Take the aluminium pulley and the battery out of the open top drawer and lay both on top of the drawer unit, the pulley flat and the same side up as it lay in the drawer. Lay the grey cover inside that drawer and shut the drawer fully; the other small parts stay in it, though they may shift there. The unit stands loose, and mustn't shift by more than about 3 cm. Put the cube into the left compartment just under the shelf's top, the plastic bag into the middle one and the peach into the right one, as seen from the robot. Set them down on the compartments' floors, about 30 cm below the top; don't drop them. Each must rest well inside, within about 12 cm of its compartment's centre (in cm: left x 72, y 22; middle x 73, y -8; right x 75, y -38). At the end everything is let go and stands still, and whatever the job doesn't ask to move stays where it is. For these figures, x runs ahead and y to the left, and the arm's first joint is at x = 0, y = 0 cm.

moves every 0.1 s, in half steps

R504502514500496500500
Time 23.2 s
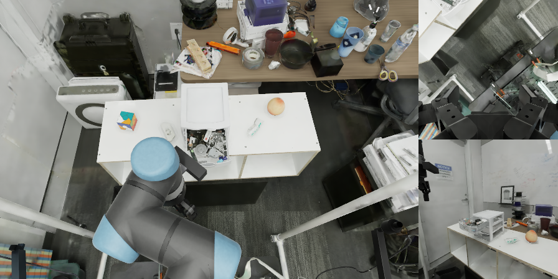C563 R472673293500600499576499435085

R516508550500482500500
R531522602500462500500
R546544664500440500500
R558572715500420500500
R562604753503406501500
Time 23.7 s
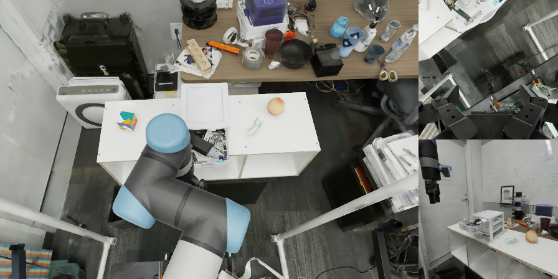C563 R477677310500600499589499453085

R549592704501424502500
R544614708501422502500
R536628696500424500500
R531634684500428500500
R524618649500440500500
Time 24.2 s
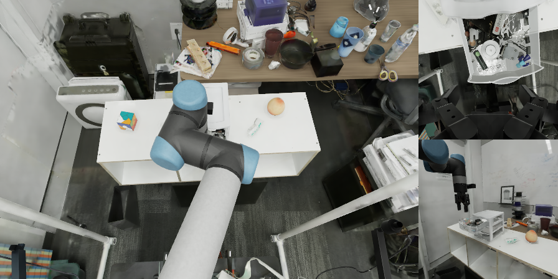C563 R484694341500600500600500493085

R515586601500458500500
R508556560500476500500
R503532531500488500500
R500516515
R501510506
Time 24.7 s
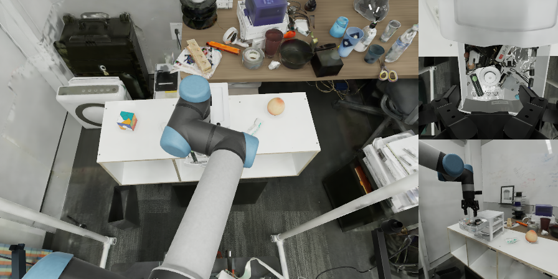C563 R486702351500600500600500507085

R499506503
R498504501
hold
hold
hold
hold
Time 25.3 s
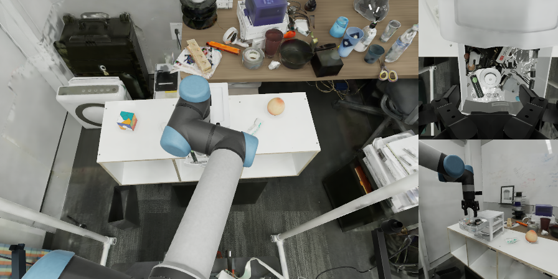C563 R486703352500600500600500507085

R502508499500500500485
R502518499500500500485
R504528498500500500470
R504536498500500500470
R504540498500500500462
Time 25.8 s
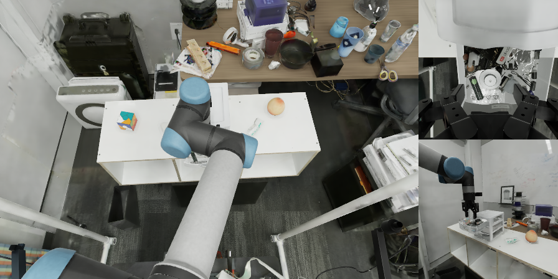C563 R486705352500600500600500507066

R505542498500500500470
R505542498500500500470
R505544498500500500477
R503540497500500500485
R503536497498500501492
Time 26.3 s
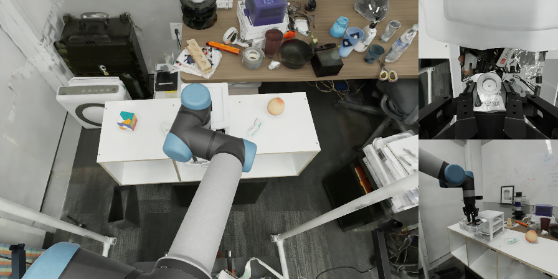C563 R486711352500600500600500507034

R501530497
R501524497
R501518497
R501512497
R501508497
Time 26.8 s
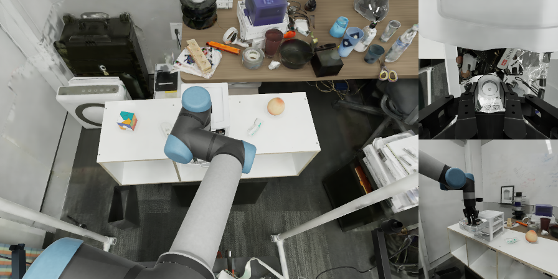C563 R486714352500600500600500507032

R501506497
R501504497500500500468
R502502499500500500468
R502500499500500500468
hold
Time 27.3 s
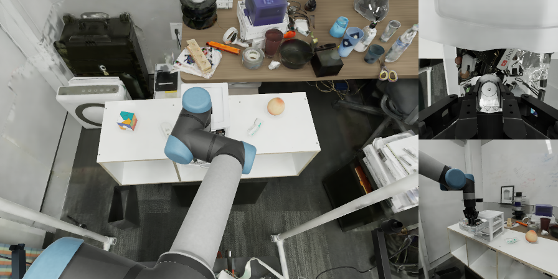C563 R486715352500600500600500507023

R500496500500500500476
R500496500500500500478
R500486500500500500478
R500476500500500500478
R500466500
R500458500
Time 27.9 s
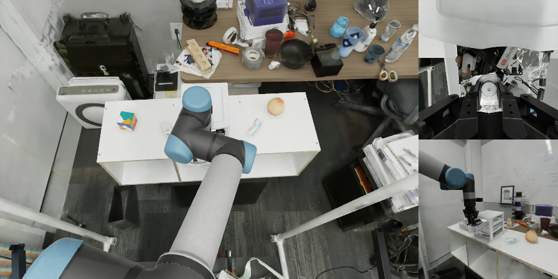C563 R486713351500600499600500507023

R501452502
R501450502
R501448502
R501446502
R501446502
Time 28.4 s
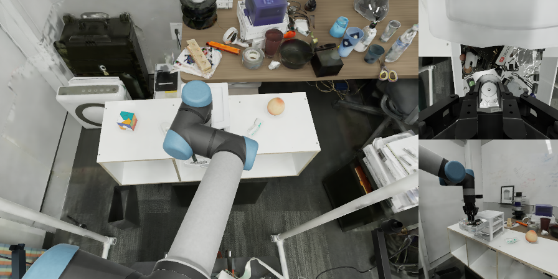C563 R486708351500600499600500507023

R501446502
R501446502
R501446502
R500446500
R498446501
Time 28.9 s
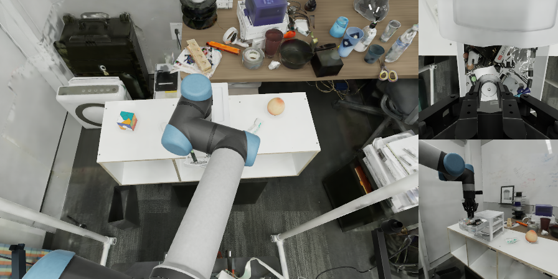C563 R487701351500600499600500507023

R498456501
R499466503
R499476503
R499482503
R499486503
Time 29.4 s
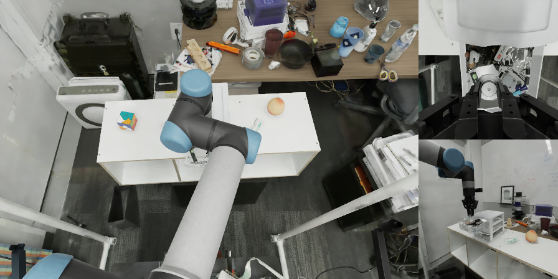C563 R487698351500600499600500507022

R498488501
R500490500
R500492500
R500496500
hold
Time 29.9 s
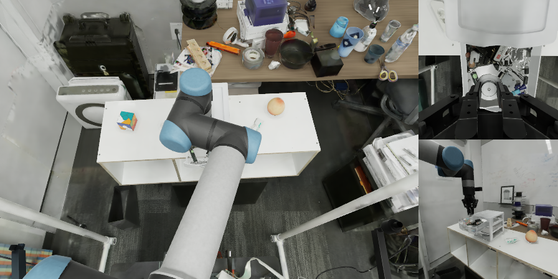C563 R487696351500600500600500507022

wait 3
R503502512
R505502522500498500490
R510502533
R513504538500494500490
R515504544500494500490
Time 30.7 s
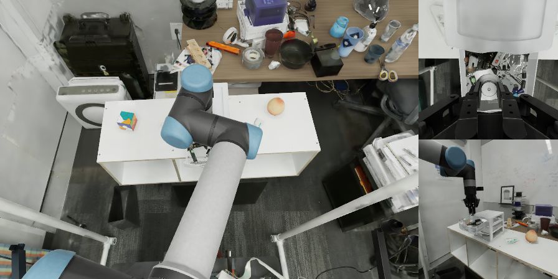C563 R488696355500600500600500508022

R516504545498494501490
R516504545498494501490
R516506545498494501490
R514506546498494501490
R515506548500494500490
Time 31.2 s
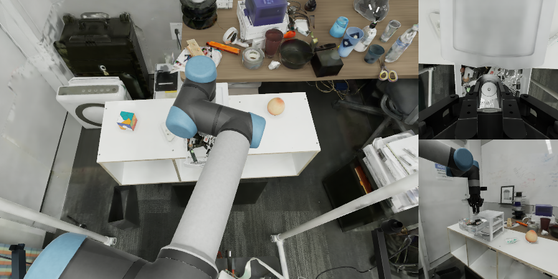C563 R490696361500600500599500511022

R517506547500494500490
R517506547500494500490
R517506547498494501490
R516506545498494501490
R516506545498494501490
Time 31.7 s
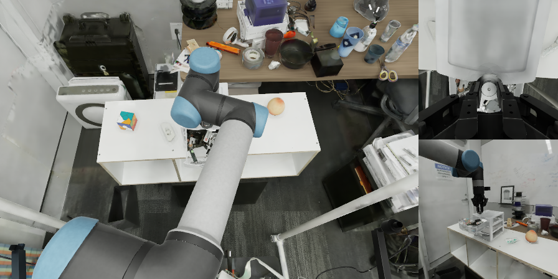C563 R492696368500600500599500514022

R516506545498494501490
R516506545498494501490
R516506545498494501490
R512506536
R511508534500494500490
